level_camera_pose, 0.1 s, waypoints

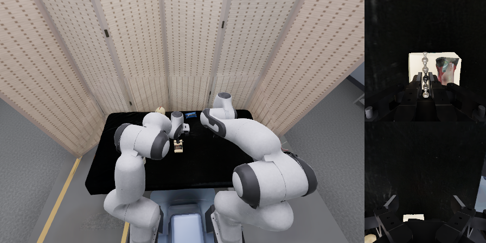R 222 834 588, 0 100 0, 9 0 -100, 85. L -27 1041 640, 0 100 -1, 9 -1 -100, 10. Camera 1109, 1 78 63, 100 -1 0
R555709397500600500509500400085 L493760410500600499509499400010

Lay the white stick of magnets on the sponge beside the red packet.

R555709397499600499509499400085 L493762411500600500509500400000
